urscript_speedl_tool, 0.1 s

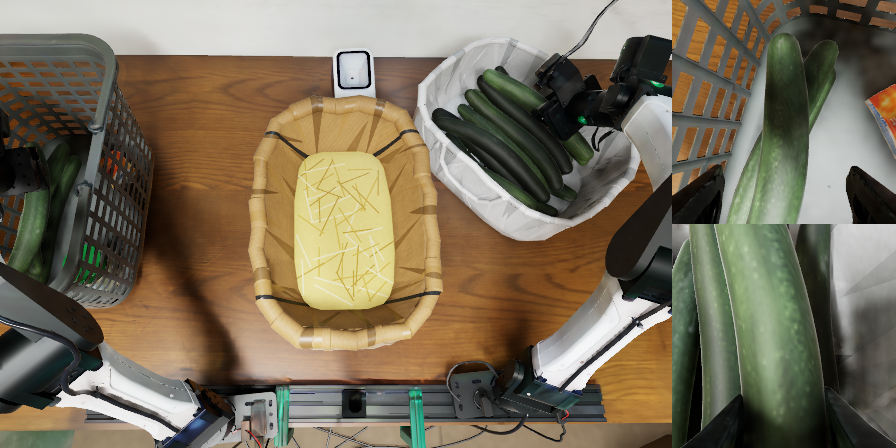R 412 659 472, -19 80 57, 73 -28 63, 35. L -518 616 303, -29 85 45, 94 16 30, 59. Camera 789, 1 94 33, 100 -2 0

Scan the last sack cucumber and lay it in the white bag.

speedl(in_tool([-0.039, -0.016, 0.063, 0.02, -0.02, 0.00]), a=5) # right
rq_move(255) # right
speedl(in_tool([0.000, 0.000, 0.000, 0.00, 0.00, 0.00]), a=5) # left
rq_move(98) # left
